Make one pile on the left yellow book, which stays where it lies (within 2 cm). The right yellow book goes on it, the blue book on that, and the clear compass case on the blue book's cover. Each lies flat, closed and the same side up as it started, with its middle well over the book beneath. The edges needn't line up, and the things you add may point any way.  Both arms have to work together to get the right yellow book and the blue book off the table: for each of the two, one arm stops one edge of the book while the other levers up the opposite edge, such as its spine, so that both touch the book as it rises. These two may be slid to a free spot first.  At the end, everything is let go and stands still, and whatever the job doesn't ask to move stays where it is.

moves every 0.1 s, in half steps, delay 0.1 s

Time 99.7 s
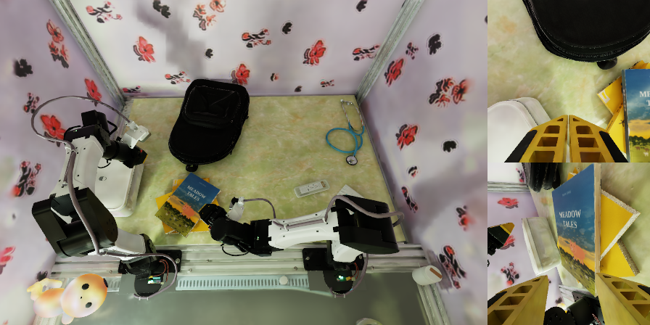C560 R468688310433550555540587470045 L413678360530587540583497445000

L494514592507500500500
L499510572
L501514570506500501500
L503518574
L500526590
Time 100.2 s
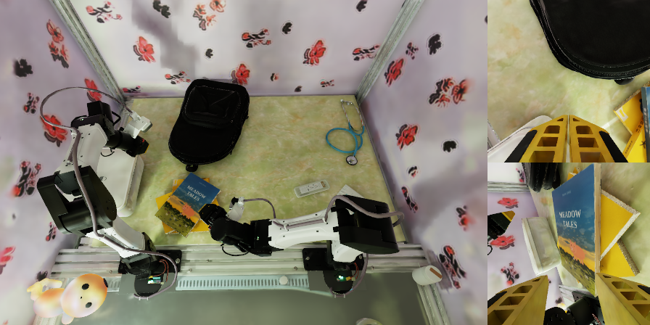C560 R468688310433550555540587470045 L411681373530586541583497445000

L503522569
L503526567506498501500
L504530568506498501500
L504540585506500501500
L506558581
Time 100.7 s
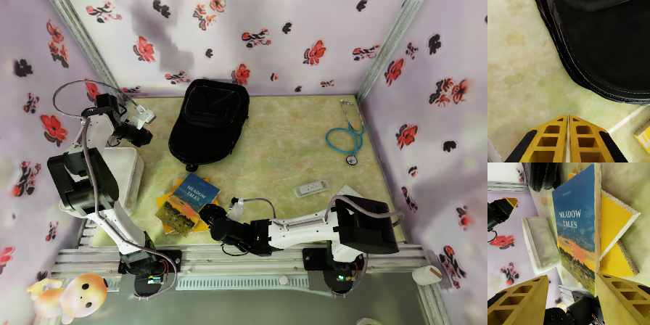C560 R468688310433550555540587470045 L410687386531586542583497445000

L509566572
L510550549
L510552535507498503500
L510558525507498503500
L517564517505498504500
